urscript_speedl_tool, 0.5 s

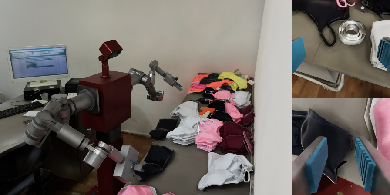R -30 786 1102, 46 76 45, -23 60 -77, 30. L 281 714 2186, 77 63 -5, -6 0 -100, 74. Base. Camera 848, 0 34 94, 100 0 0

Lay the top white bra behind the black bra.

speedl(in_tool([0.008, -0.024, -0.045, -0.01, 0.00, 0.01]), a=5) # right
rq_move(49) # right
speedl(in_tool([0.000, 0.000, 0.000, 0.00, 0.00, 0.00]), a=5) # left
rq_move(0) # left
set_base([0.000, 0.000, 0.000])
